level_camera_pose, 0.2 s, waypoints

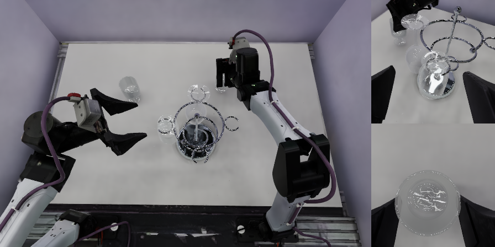R 150 734 468, -18 59 79, 98 3 19, 69. L -136 546 213, 92 2 38, 38 -9 -92, 86. Camera 850, -1 94 35, 100 1 0
R537684367482559579598503519069 L466636303592502538538491408086

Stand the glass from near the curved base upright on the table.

R539689367484559579598500520050 L466645301594510532533494406086
